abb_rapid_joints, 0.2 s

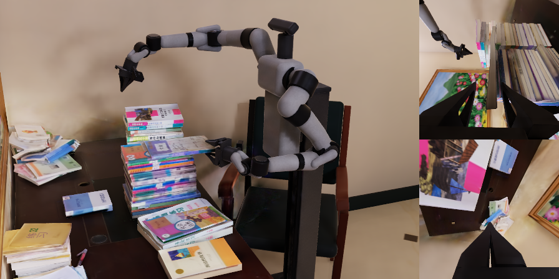R joints -64 66 -46 -82 -15 -10 -68, 548 -400 432, 37 -5 -93, 90 27 34, 0. L joints 48 14 1 -143 -84 -62 -6, 291 -25 264, 50 -87 1, 0 -1 -100, 49. Camera 922 1696 967, -33 -88 -34, -94 35 0
T_ROB_R: MoveAbsJ [-64.0,66.4,-46.0,-81.7,-14.7,-10.5,-67.8], vmax, fine, tool0;
T_ROB_R: g_MoveTo 0.0;
T_ROB_L: MoveAbsJ [48.2,13.6,0.6,-143.1,-84.4,-61.6,-6.3], vmax, fine, tool0;
T_ROB_L: g_MoveTo 49.4;

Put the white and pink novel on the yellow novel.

T_ROB_L: MoveAbsJ [47.3,13.3,-0.8,-142.1,-85.9,-61.0,-6.9], vmax, fine, tool0;
T_ROB_L: g_MoveTo 49.8;
